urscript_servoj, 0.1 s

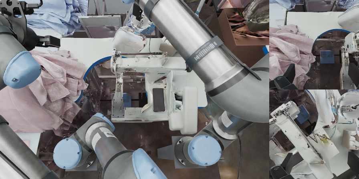R joints -54 -102 -69 -94 88 -21, 568 -45 487, 10 3 -99, 82 -57 6, 87. L joints -46 -54 -111 -84 70 40, 377 334 513, 49 -1 -87, -1 -100 1, 87. Camera -14 11 997, 39 -1 -92, -2 -100 0
servoj([-0.9428, -1.7796, -1.1962, -1.6386, 1.5445, -0.3595]) # right
rq_move(1) # right
servoj([-0.7984, -0.9362, -1.9331, -1.4696, 1.2175, 0.6954]) # left
rq_move(1) # left

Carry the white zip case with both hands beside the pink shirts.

servoj([-0.8786, -1.9571, -1.0318, -1.7076, 1.5709, -0.4862]) # right
